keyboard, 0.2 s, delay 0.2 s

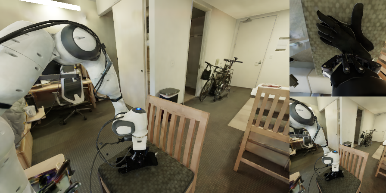R -42 605 516, -2 100 -1, 69 2 73, 9. Camera 658, -1 34 94, 100 3 0

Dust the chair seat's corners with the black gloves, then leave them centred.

> d1 f1 s7 x9
